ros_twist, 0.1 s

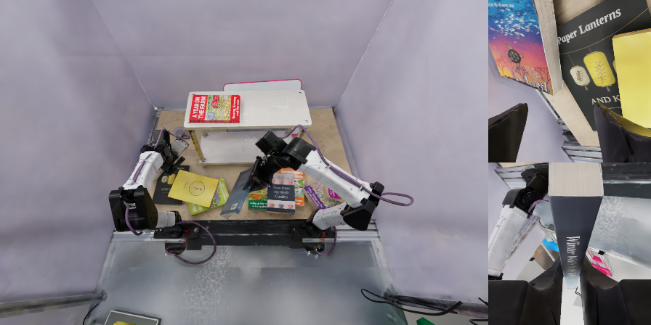R 103 -13 270, -8 56 -83, -38 -78 -49, 15. L 273 383 121, 36 24 -90, -49 -77 -40, 71. Camera -176 -3 952, 49 1 -87, 0 -100 -1

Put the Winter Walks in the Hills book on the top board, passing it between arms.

right_twist: {linear: {x: -0.002, y: -0.012, z: 0.032}, angular: {x: -0.09, y: -0.35, z: 0.16}}
right_gripper: {position: 0.000}
left_twist: {linear: {x: 0.111, y: 0.001, z: -0.073}, angular: {x: 0.24, y: -0.04, z: 0.09}}
left_gripper: {position: 0.072}
